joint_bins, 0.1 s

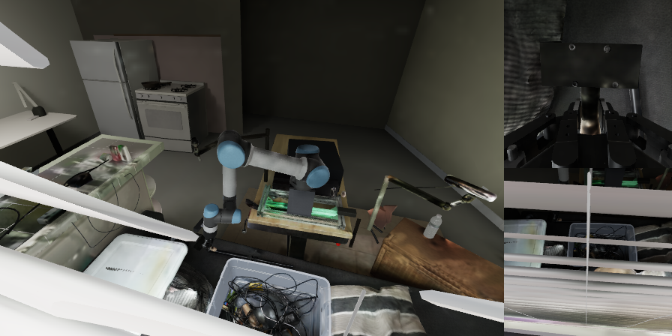R joints -251 -19 106 -185 -92 27, 301 -483 -130, 2 -13 -99, -99 15 -3, 20. Camera 1152 -27 990, -82 -20 -53, -23 97 0

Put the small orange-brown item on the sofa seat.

128 139 118 126 128 128 0
